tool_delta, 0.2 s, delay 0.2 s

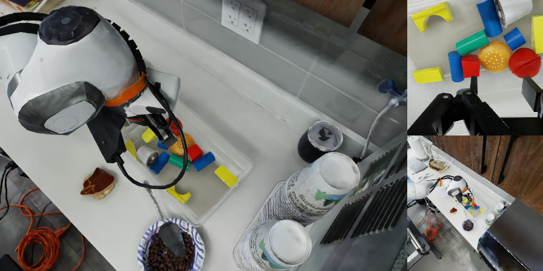R -90 559 298, 21 97 10, -55 3 84, 55. Camera 707, 0 89 46, 100 0 0

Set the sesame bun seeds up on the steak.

R485510552494502489501
